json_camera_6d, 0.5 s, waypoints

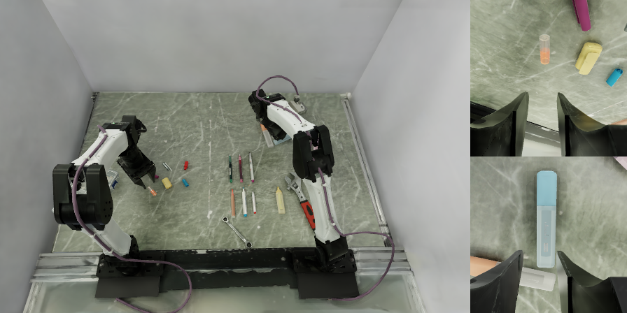R 183 -96 1130, 58 10 81, 47 77 -43, 36. L -300 85 970, -4 52 85, 73 -57 38, 30. Camera 968, 3 -52 -85
{"right": {"position": [0.183, -0.096, 1.130], "rotation": [0.665, -0.630, -0.402, 0.467, 0.770, -0.434], "gripper": 0.036}, "left": {"position": [-0.300, 0.085, 0.970], "rotation": [-0.681, -0.641, 0.355, 0.731, -0.565, 0.381], "gripper": 0.030}}

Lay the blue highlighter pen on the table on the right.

{"right": {"position": [0.189, -0.085, 1.151], "rotation": [0.660, -0.622, -0.421, 0.443, 0.775, -0.451], "gripper": 0.037}, "left": {"position": [-0.300, 0.085, 0.970], "rotation": [-0.680, -0.641, 0.356, 0.732, -0.565, 0.381], "gripper": 0.032}}
